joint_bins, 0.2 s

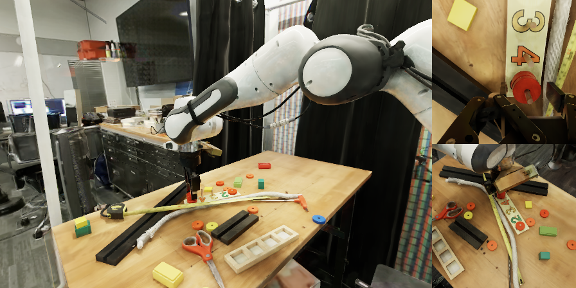R joints 7 41 -4 -78 4 120 -67, 731 53 44, 0 -1 -100, -93 37 0, 52. Camera 130 478 406, 71 -66 -24, -69 -73 -4

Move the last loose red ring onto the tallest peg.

128 125 128 130 128 123 128 159
